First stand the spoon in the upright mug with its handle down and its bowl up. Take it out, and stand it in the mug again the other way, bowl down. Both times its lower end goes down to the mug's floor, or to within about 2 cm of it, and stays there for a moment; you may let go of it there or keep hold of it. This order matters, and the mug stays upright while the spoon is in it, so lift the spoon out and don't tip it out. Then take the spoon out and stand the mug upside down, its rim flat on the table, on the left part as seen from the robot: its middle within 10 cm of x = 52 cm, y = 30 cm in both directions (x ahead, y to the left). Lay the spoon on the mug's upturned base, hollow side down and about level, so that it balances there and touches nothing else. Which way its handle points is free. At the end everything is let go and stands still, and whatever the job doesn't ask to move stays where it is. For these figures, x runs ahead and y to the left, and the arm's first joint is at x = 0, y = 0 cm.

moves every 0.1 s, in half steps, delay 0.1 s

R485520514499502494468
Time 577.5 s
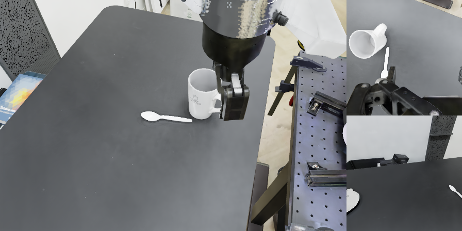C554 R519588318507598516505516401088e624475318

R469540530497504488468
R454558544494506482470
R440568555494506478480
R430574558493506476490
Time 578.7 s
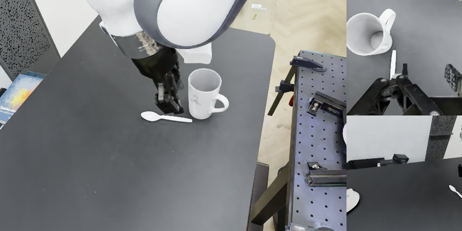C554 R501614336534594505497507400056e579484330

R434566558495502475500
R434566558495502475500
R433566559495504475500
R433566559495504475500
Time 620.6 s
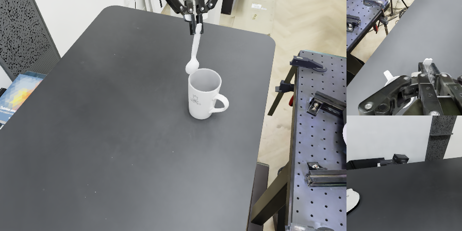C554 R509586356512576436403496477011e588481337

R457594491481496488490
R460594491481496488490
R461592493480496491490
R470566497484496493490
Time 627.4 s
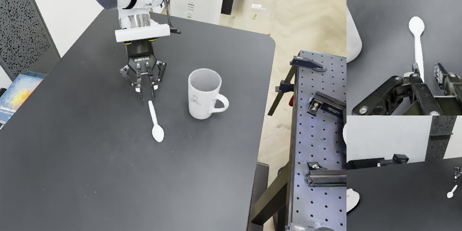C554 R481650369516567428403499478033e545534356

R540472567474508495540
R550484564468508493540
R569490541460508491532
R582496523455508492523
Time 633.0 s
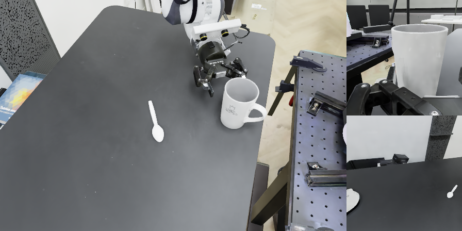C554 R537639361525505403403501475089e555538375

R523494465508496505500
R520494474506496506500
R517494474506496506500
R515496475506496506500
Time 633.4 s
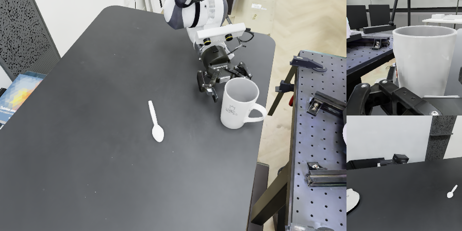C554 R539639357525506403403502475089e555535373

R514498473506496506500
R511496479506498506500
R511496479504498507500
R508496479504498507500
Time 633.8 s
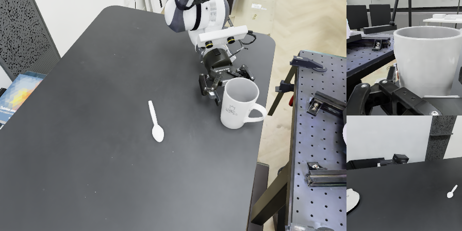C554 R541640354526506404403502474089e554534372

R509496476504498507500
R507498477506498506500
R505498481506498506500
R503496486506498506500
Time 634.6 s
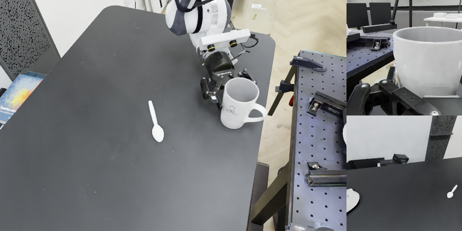C554 R541640351526507404404501474089e554531371

R505496501
R507500503
R505502504
R504502502
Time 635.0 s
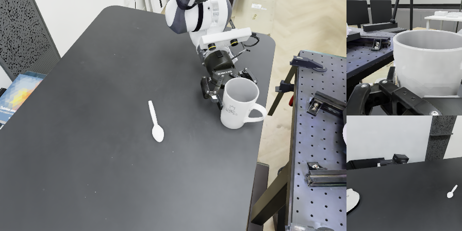C554 R542639350527509404404500473089e555529370

hold
hold
hold
hold
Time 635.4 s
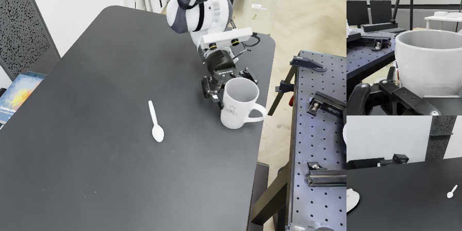C554 R542639351527508404404500473089e555529371

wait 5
R498504501500500500460
R498504501500500500460
R498504501500500500460
R498504501500500500460
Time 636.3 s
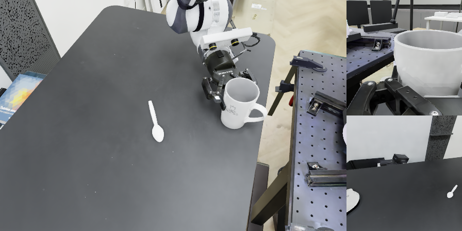C554 R542639350527508404404500473079e555529371

R498504501500500500460
R498504501500500500460
hold
hold
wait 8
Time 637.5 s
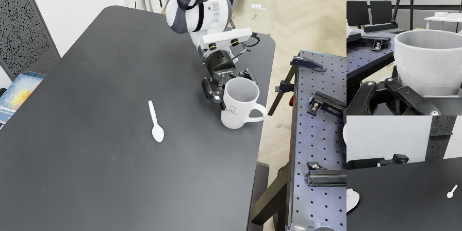C554 R542639350527508404404500473079e555529371

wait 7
R497472499501500502490
R496442498500500504490
R485438486497498518490
R476436472493496532490
R468440458489494544490
R464448447488492549490
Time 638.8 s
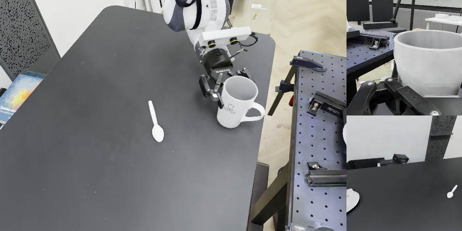C554 R539637350528509404405491471079e555528370

R463454443486492550490
R463458443484492551490
R464458444482494552490
R463458445483494554490
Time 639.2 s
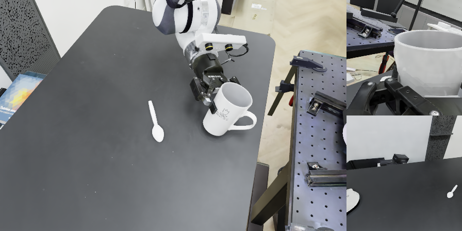C554 R533637343532511406413465467079e555527368

R462458448483496554490
R460456449483496554490
R459454450483496554490
R459452450483496554490
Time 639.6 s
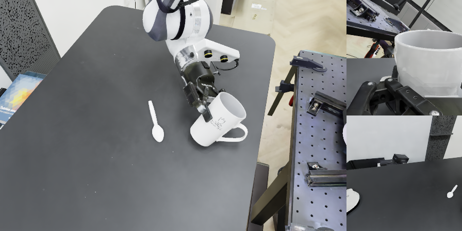C554 R528637336534512407427440466079e554526367

R458450453483496554490
R458448453483496554490
R459446455482496555490
R459446455481496553490
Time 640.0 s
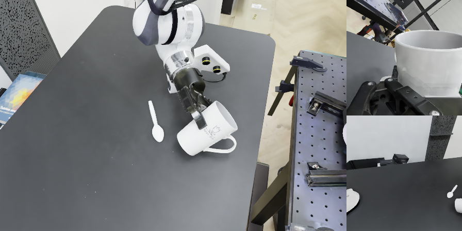C554 R521637329535515408448421468079e553526365

R459444455481496553490
R459442455482496552490
R461440454483496554490
R461438454483494554490
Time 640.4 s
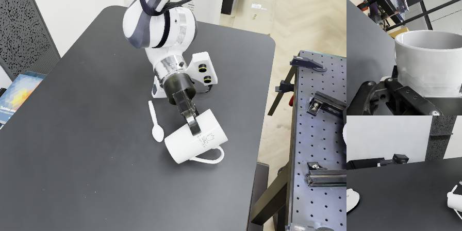C554 R515636323535517408473408473079e553525364

R461438454483494554490
R462438455482494555490
R463440454482494555490
R463442454482494555490
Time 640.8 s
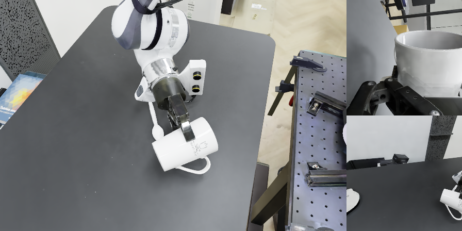C554 R508633316535520408501402479079e553524363

R463442454483496554490
R463442454483494554490
R464442456483494554490
R464442456483494554490
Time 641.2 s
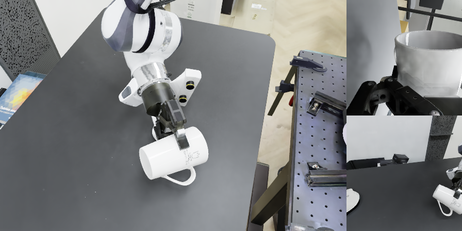C554 R502631309534522408528405488079e553523362

R464446456482494555490
R464450456482494555490
R464458456482494555490
R462464455483492554490
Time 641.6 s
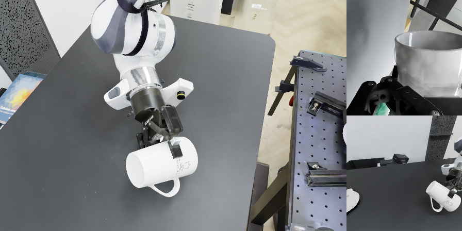C554 R495629303532524408554416496079e552523361

R461472454481492553490
R460480452481492553490
R460488452481492553490
R459494450481492553490
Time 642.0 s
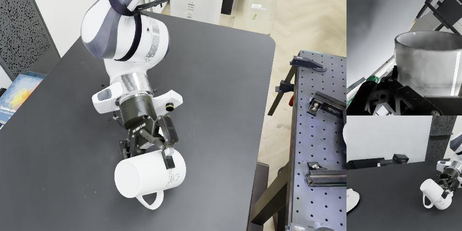C554 R490629297530527408574433505079e551524360

R457496451479492554490
R457498451479490554490
R457498451482490555490
R457498451482490555490
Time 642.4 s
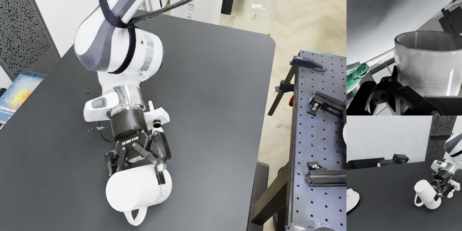C554 R483633290526527407589456513079e549529360

R457498451482488555490
R457496451482488555490
R463500457485488549490
R469502463488490542490
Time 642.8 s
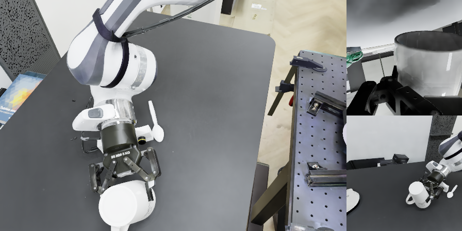C554 R477637283523527406597483519079e546535359

R480504475490492529490
R488506484493494520490
R495496491496496512490
R497494495497496507490
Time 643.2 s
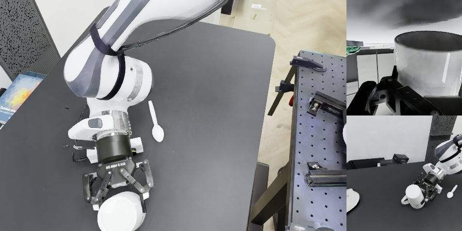C554 R474642280522526406598497522079e545541358

R499490494497496507490
R499488494498496504490
R501490495498496504490
R504496495499496503490
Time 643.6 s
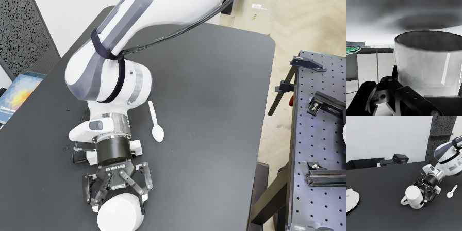C554 R473643280521526406598498521079e544543358

R504500495499496503490
R505506497500496504490
R505506497500496504490
R507506496
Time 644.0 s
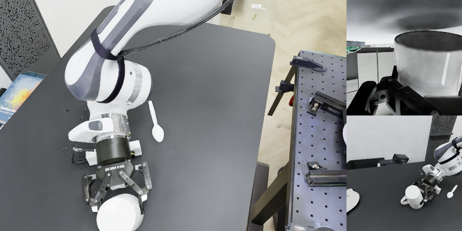C554 R473643280521525406598499521079e544544358

R507506496
R507506496
R507506496
R507506496
R507506496
R507506496
R507506496
R507506496
R507506496
R507506496
R507506496
R508506498
